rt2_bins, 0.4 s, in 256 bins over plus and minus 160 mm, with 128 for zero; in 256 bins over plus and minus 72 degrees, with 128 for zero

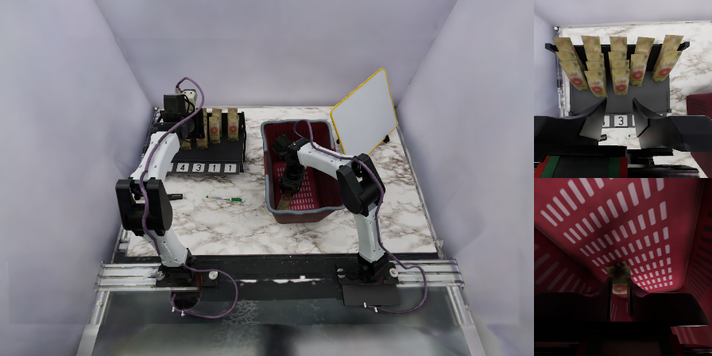R 307 -56 26, 6 -1 -100, -39 -92 -1, 25. L 478 292 193, 77 -5 -64, -5 -100 2, 52. Camera -170 39 957, 50 -1 -87, -1 -100 0

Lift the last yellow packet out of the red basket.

0 128 128 124 128 128 128 131 128 128 128 128 128 128 107
